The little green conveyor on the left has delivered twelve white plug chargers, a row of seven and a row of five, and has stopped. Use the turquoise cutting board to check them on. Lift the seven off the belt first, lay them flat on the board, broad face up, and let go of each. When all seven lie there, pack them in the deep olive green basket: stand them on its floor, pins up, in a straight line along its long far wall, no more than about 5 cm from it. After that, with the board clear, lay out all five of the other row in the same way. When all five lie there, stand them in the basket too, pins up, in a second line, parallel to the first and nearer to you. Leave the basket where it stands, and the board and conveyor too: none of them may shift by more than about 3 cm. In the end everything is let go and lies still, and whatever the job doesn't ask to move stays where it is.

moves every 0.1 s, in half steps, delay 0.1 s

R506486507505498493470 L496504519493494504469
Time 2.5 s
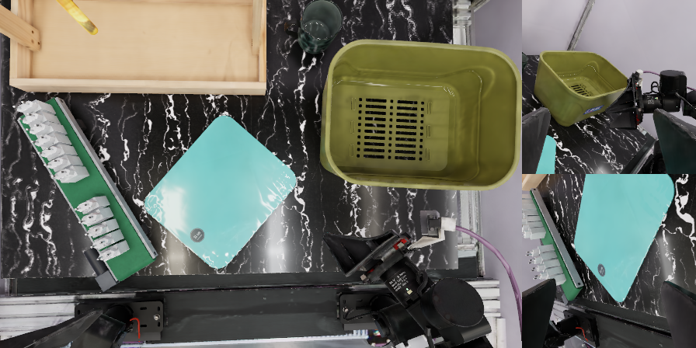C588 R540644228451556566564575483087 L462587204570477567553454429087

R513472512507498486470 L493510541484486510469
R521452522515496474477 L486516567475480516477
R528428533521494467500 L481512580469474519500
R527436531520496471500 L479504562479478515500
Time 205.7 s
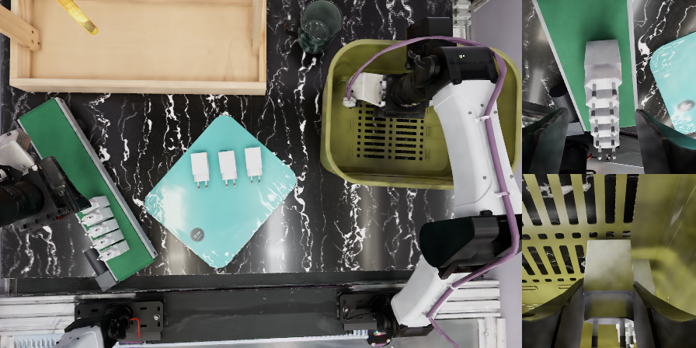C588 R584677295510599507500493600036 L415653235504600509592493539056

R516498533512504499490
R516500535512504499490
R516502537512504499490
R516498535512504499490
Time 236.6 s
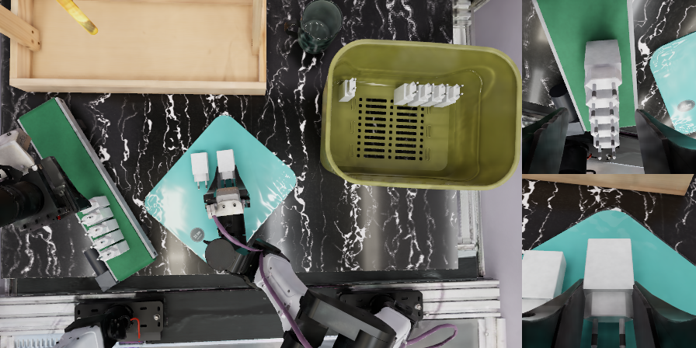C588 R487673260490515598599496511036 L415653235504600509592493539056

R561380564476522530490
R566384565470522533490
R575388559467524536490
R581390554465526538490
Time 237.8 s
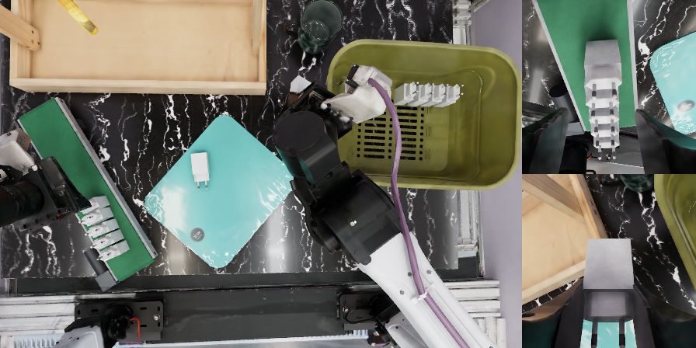C588 R527630288513559580584536460036 L415653235504600509592493539056

R570468491475522528490
R566488494473522528490
R567500499470526529490
R577512507468530532490
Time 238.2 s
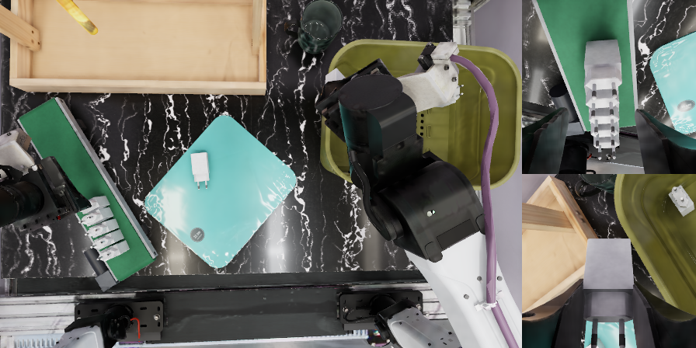C588 R539626288514570570573540445036 L415653235504600509592493539056

R587520512467536534490
R577536506467536534490
R566544504467536534490
R556554504468536534490
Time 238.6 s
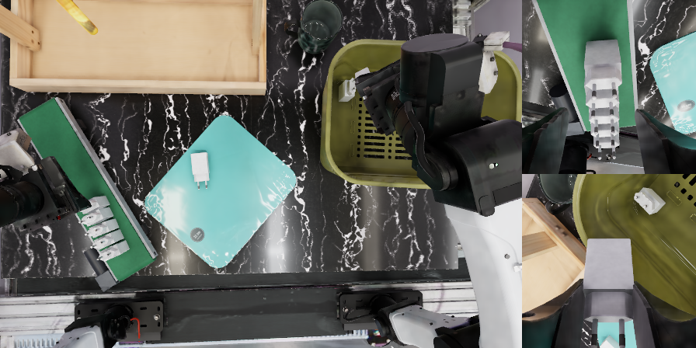C588 R553632290515583554555538426036 L415653235504600509592493539056

R554558504468536534490
R549564508470536533490
R543566511472538533490
R526544508483528524490
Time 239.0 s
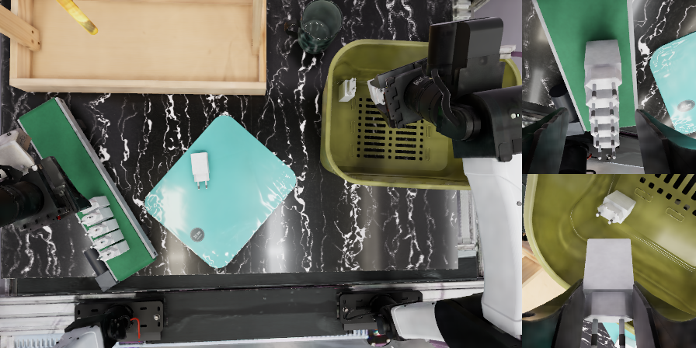C588 R562644291511593535535530411036 L415653235504600509592493539056

R518546508483528524490
R517548511483528526490
R515538511486524521490
R518556515483528524490
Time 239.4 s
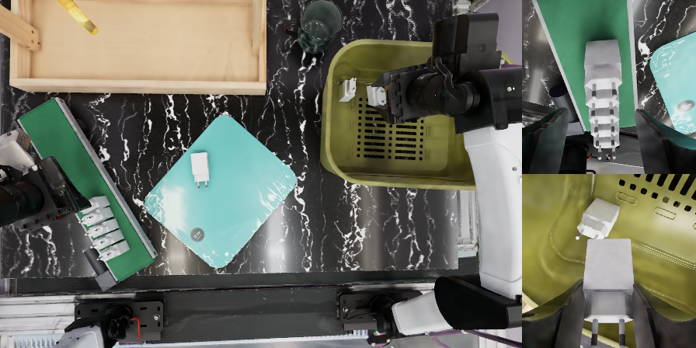C588 R565654292504597524521523405036 L415653235504600509592493539056

R514562515481530525490
R507544515486524521490
R506550519486522521490
R502546518488520521490
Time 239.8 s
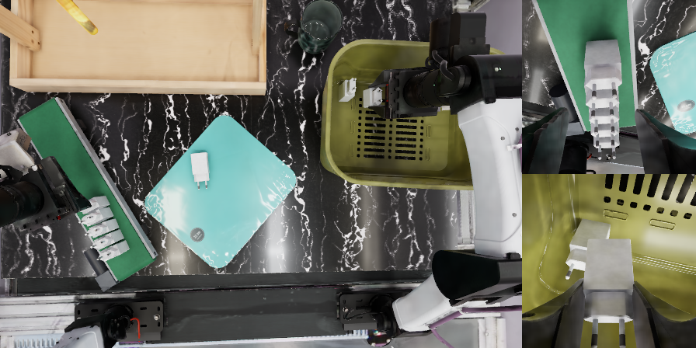C588 R566664293498599514508514401036 L415653235504600509592493539056

R498540521492518520490
R501538522493514514490
R503528524496510509490
R504518528501508506490
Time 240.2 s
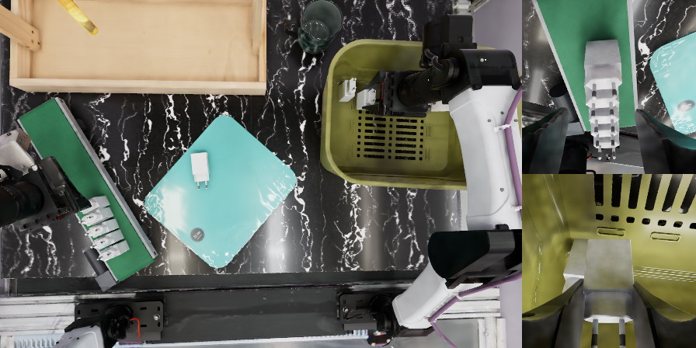C588 R566672295492599508502508400036 L415653235504600509592493539056

R505512521501506504490
R506508517501506504490
R508506517
R507502513
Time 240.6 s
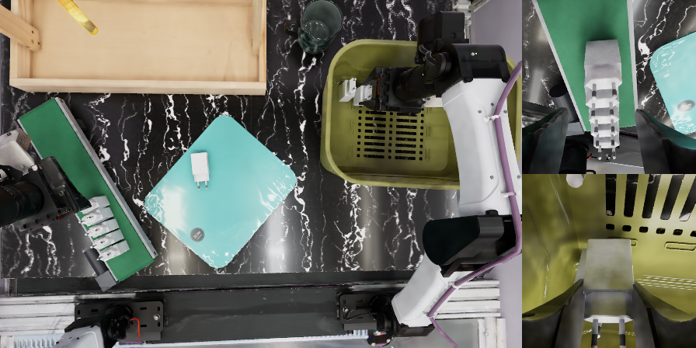C588 R566676297492599507501507400036 L415653235504600509592493539056

R509504512
R507504515
R507506515
R507502513
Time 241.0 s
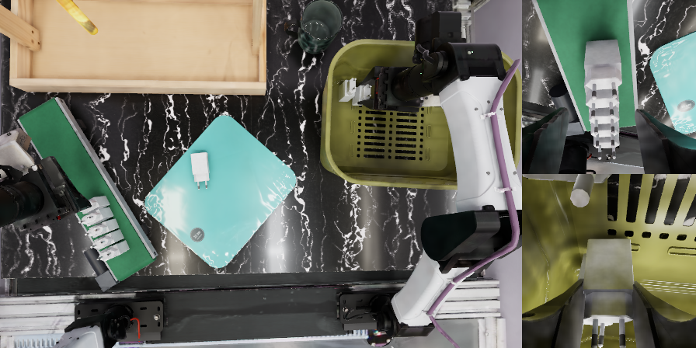C588 R566677298491599506501506400036 L415653235504600509592493539056

R507498513
R507494513
R507492513
R509492512
R509492512
R506492511
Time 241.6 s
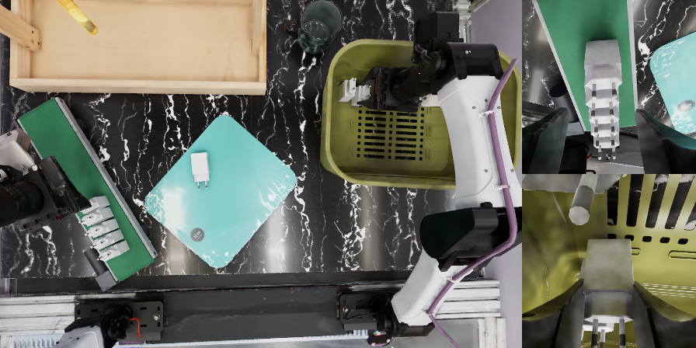C588 R566678298491599506500506400036 L415653235504600509592493539056

R504494509
R501498504
hold
hold
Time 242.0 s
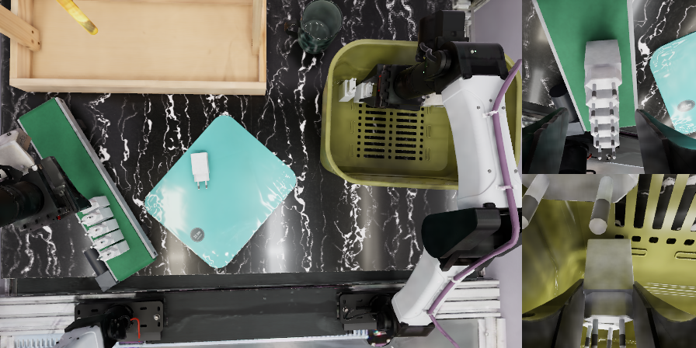C588 R567677299491599508498508400036 L415653235504600509592493539056

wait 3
R500504498
R500506498
R500506498498498500517
R499506496498498498517
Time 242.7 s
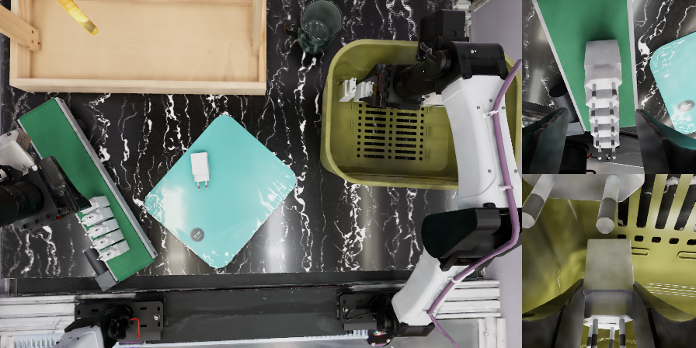C588 R567677300490599509498509400037 L415653235504600509592493539056

R499506496498498498515
R499506496
R499506496
R499506496
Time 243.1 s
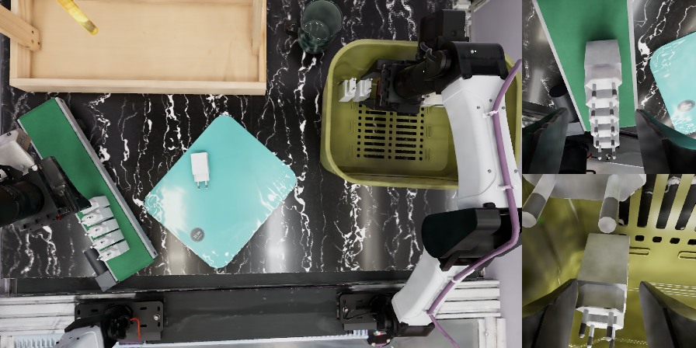C588 R567677300490599509498508400052 L415653235504600509592493539056

R499506496
R499486496502500500500
R499466496506500501500
R500424498516500500500
R498382498525500501500
R493346497538492494500
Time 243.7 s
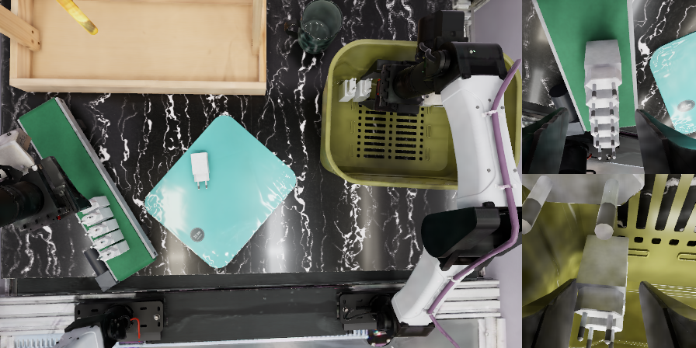C588 R567676299490599509498509400052 L415653235504600509592493539056

R485322499546484486500
R476332493548476477505
R472356492547470471505
R460386486542466466500
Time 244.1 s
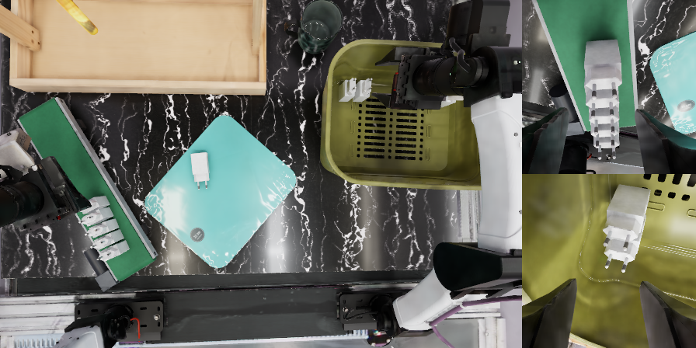C588 R565653300495596529507529405056 L415653235504600509592493539056

R458400487541466464500
R458408487543468462500
R454408488545468461500
R448410489547468461500
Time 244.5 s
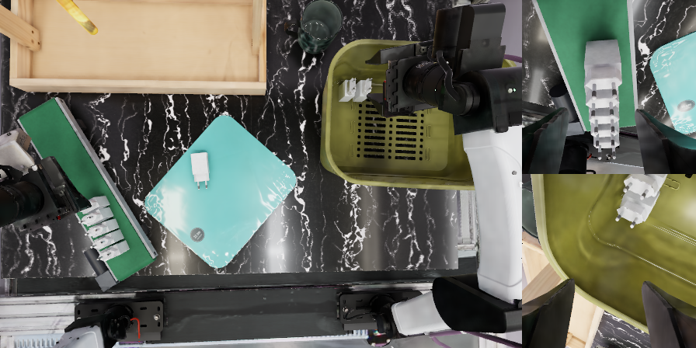C588 R556643297502591541528539412056 L415653235504600509592493539056

R443414490549468461500
R436428489549468461500
R432438488549468461500
R428448491549470463500
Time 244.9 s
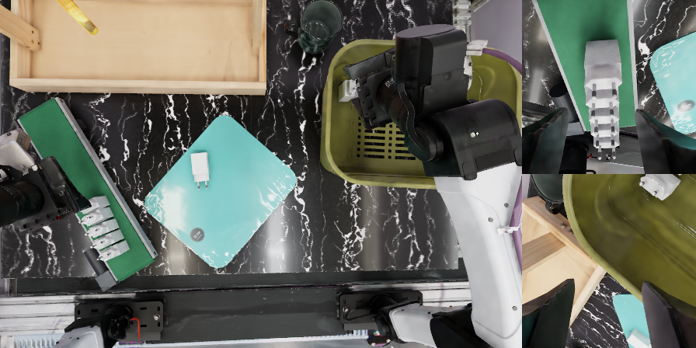C588 R544638293507583556551545426056 L415653235504600509592493539056

R427454494550472464500
R449456501543482472500
R449462503543484474500
R447466501544484476500
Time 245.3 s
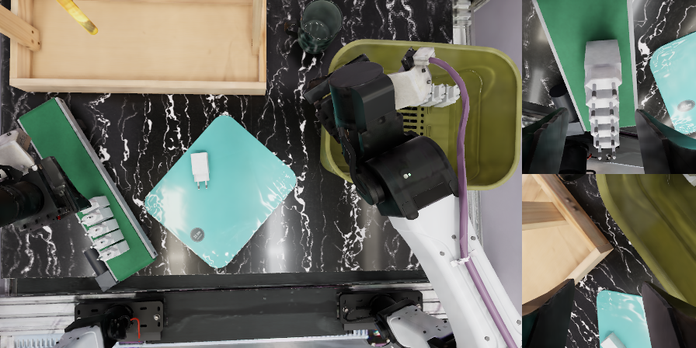C588 R532639290509574567568545442056 L415653235504600509592493539056

R450472497540486479500
R439474493540484479500
R435476494543484480500
R437480491543484480500
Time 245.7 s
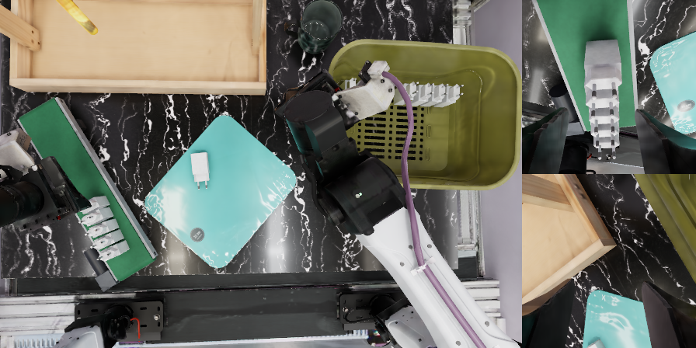C588 R522644287509566575579541454056 L415653235504600509592493539056

R434486488543484480500
R434484488543486482500
R434488488541488483500
R452484496534492488500
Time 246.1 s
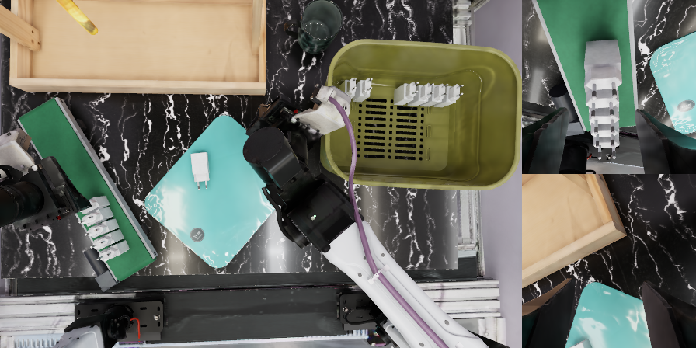C588 R511648283506555583588536469056 L415653235504600509592493539056

R454496494534494486500
R453512492531494483500
R443532482532490479500
R451524482527492484500
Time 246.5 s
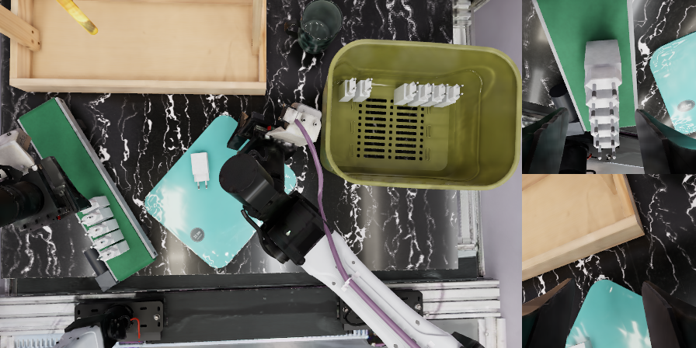C588 R502651280504546589593531479056 L415653235504600509592493539056

R451518480528492486500
R453512482530494485500
R443516476533492484500
R456518477528494486500
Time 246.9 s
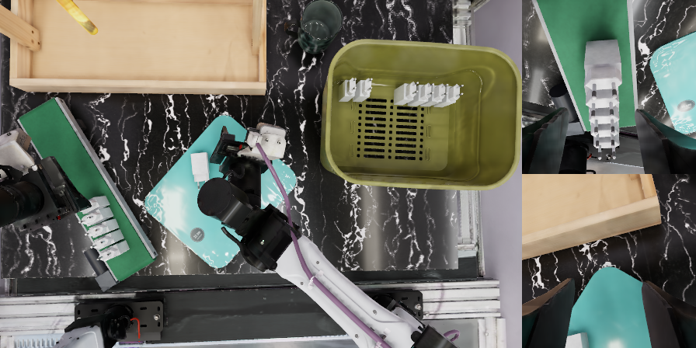C588 R493658276501537593596524489056 L415653235504600509592493539056

R454520469527492484500
R457514471528494486500
R449518464531492483500
R461516470526496486500
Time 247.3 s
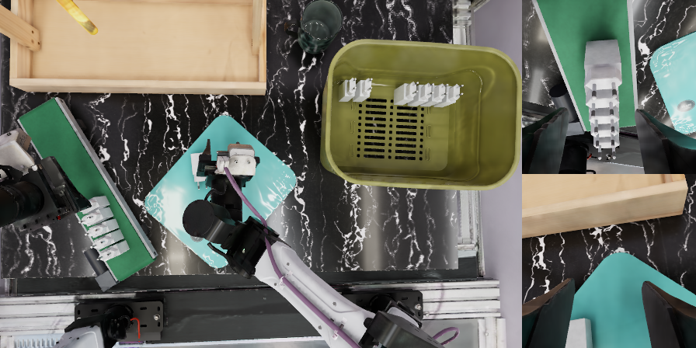C588 R484664271497529596599515498056 L415653235504600509592493539056

R461516462523494485500
R468508466524496489500
R468504466524496489500
R473510469520498489500
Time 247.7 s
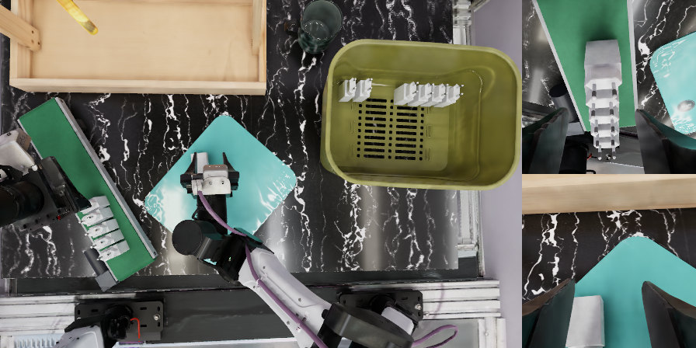C588 R477670265493521598600505506056 L415653235504600509592493539056

R482502475515500493500
R487492480514500497500
R489486486515502501500
R487488487513502501500
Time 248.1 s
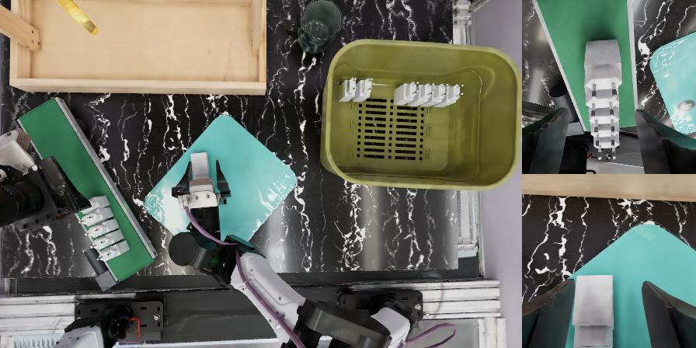C588 R474673261492517598600499509056 L415653235504600509592493539056

R486494483510500500500
R486492485510500500500
R487484487511500504500
R485484489511502504500
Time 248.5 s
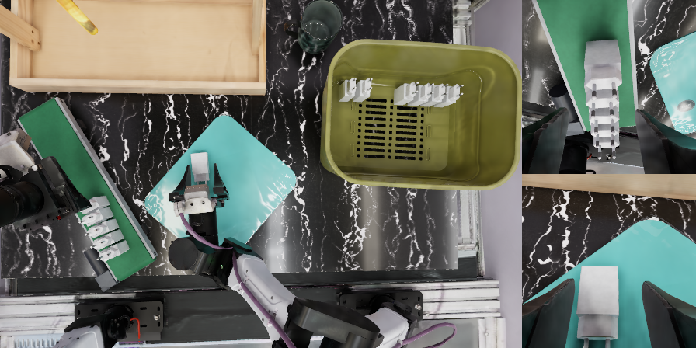C588 R472675259491516598599494510056 L415653235504600509592493539056

R485484487509502504500
R488482490507502505500
R490478494508502507500
R495476497506504509500
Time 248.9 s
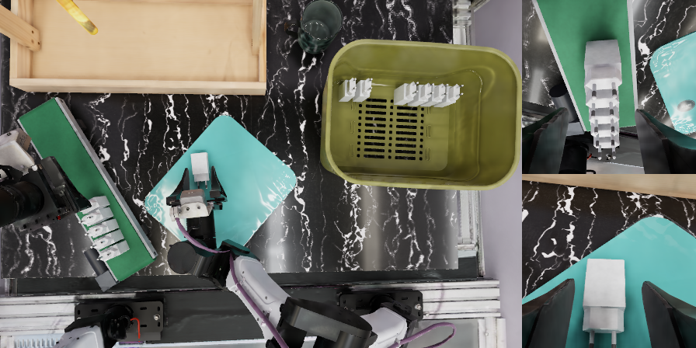C588 R471676258490514598599492511056 L415653235504600509592493539056

R496476499506504509500
R496478499506504509500
R496478499506502509500
R496480499506502507500
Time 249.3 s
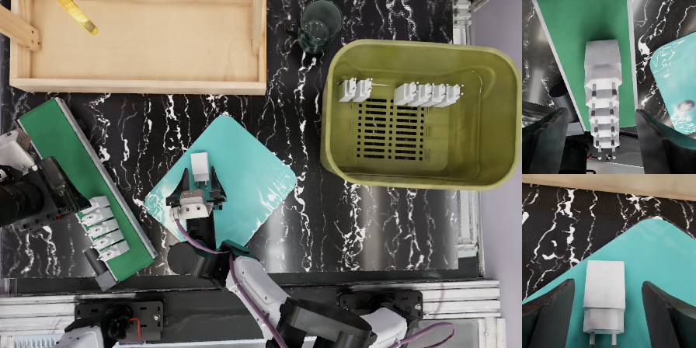C588 R471675258491513599599494510056 L415653235504600509592493539056

R495486497503502505500
R498492498
R498496498
hold
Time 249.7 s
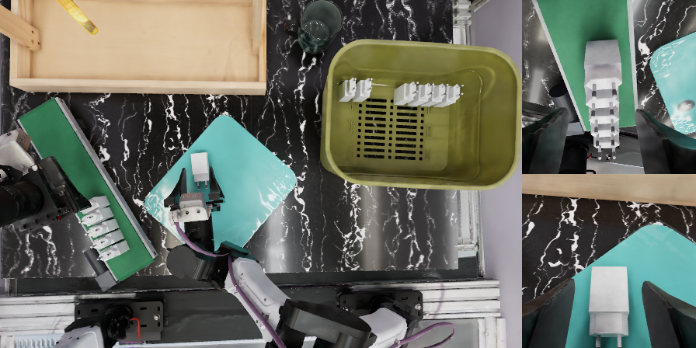C588 R470673258491511599599496509056 L415653235504600509592493539056

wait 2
R500520500
R500534500
R500546500
R500548500
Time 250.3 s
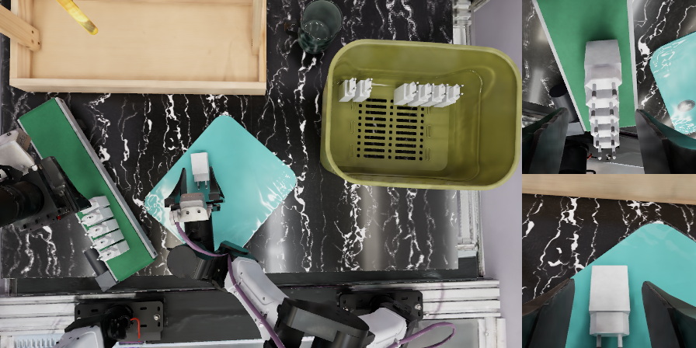C588 R471676258492511599599495509056 L415653235504600509592493539056

R500536500500502500500
R498522500
R496516501
R498518498
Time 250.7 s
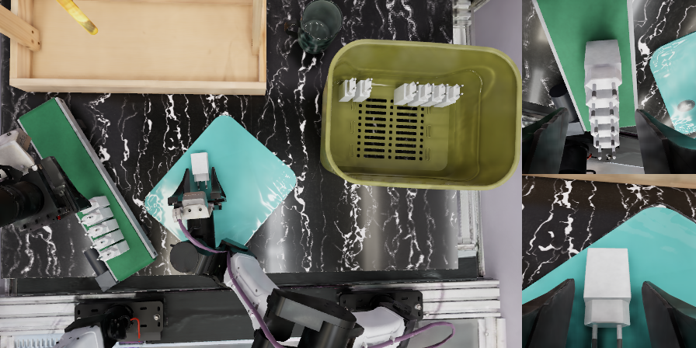C588 R471681258492511599600495508056 L415653235504600509592493539056

R500522498
R500524498
R500518500
R500510500
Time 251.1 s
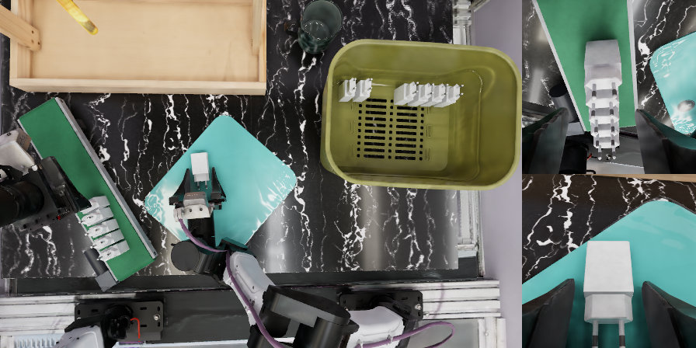C588 R471684258493511599600495508056 L415653235504600509592493539056

R500506500
R500506500
R500506500
R500506500
R500506500
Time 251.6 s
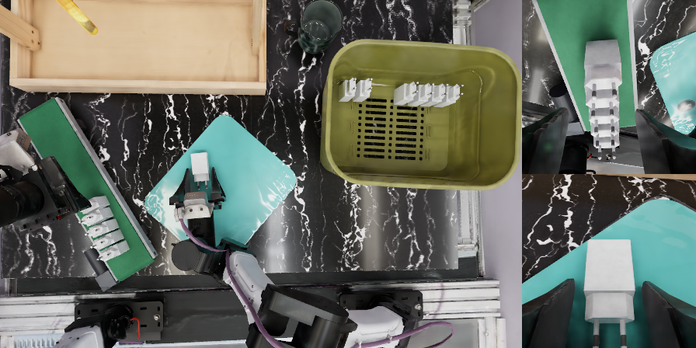C588 R471684258493511599600495508056 L415653235504600509592493539056

R502506498
R502504500
R502504500
R502504498
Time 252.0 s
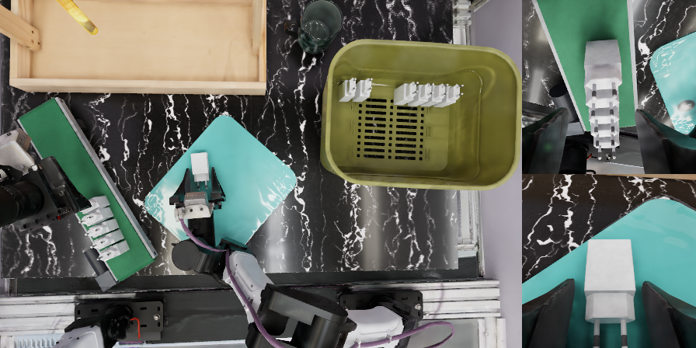C588 R470684258493511599600496508056 L415653235504600509592493539056

R502504498
R502504500
R502504500
R502504498
R502504498
R502504500
R502504500
R502504500
R502504500
R502504500
R502504500
R502504500
R502504500
R502504500
hold
R502504500500500500471
R502504500500500500471
R502504500500500498479
R502502500500500498492
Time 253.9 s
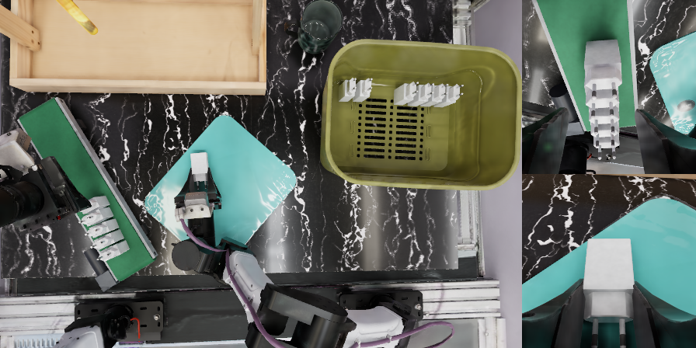C588 R470684258493511599600496508036 L415653235504600509592493539056

R502502500500500498492
R502502500500500498492
R502472500
R502442500499500496490
R518408515494502499490
R529374530491506504490
R544344552487510517490
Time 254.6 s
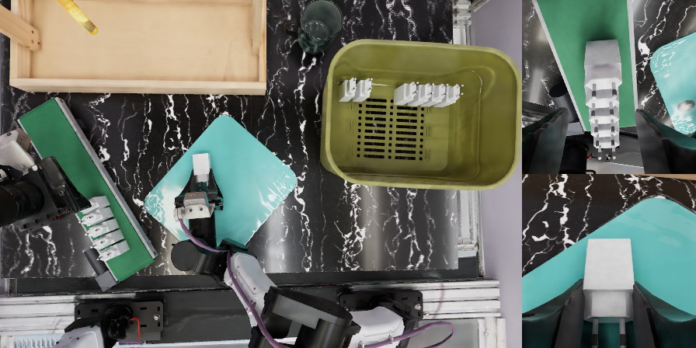C588 R473682257493515599599490509036 L415653235504600509592493539056

R532362550493510524490
R548372561490512527490
R561388562484514528490
R574382568478516531490
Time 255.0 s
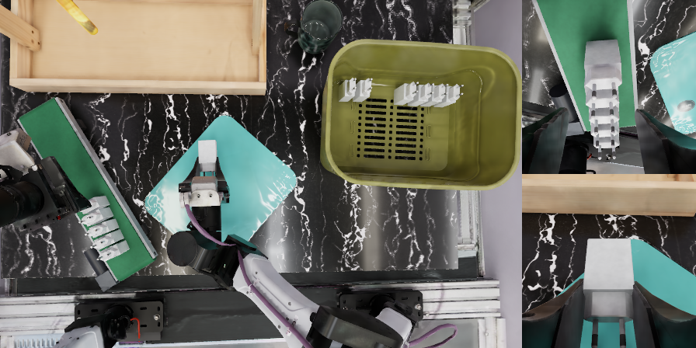C588 R479667265498521598600497503036 L415653235504600509592493539056

R558386557485514532490
R560370558484516540490
R563374552481516545490
R586372555476520548490
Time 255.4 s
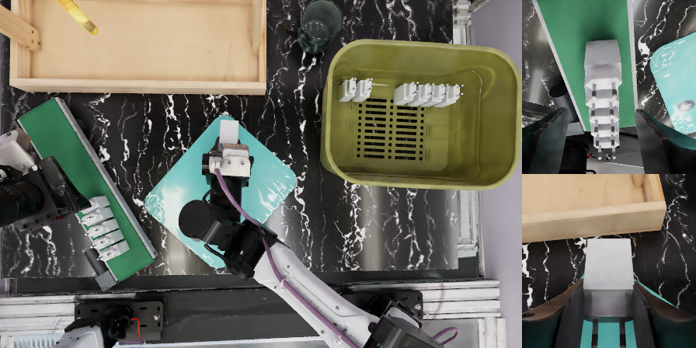C588 R491657273504532595599508493036 L415653235504600509592493539056

R572384546484518540490
R579378544483522543490
R583386535481520543490
R600382537475524546490
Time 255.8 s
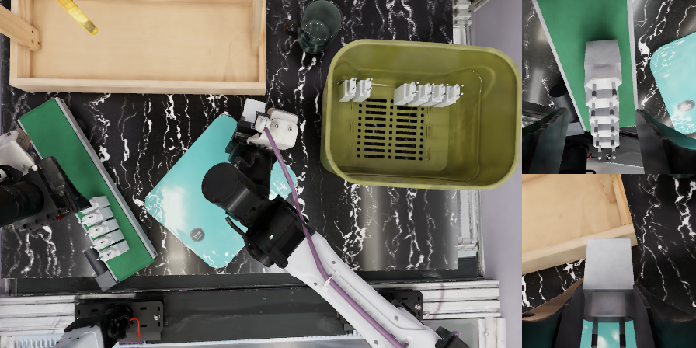C588 R503648281509544589596520480036 L415653235504600509592493539056

R584392529486520538490
R580394521489520535490
R565408506491514533490
R567410508489514533490
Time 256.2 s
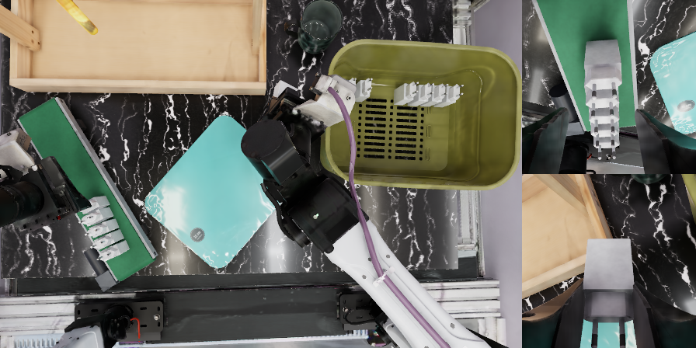C588 R517641286513556582590529466036 L415653235504600509592493539056

R562408511496514529490
R575402516499518531490
R576404510499518531490
R583404512495520534490
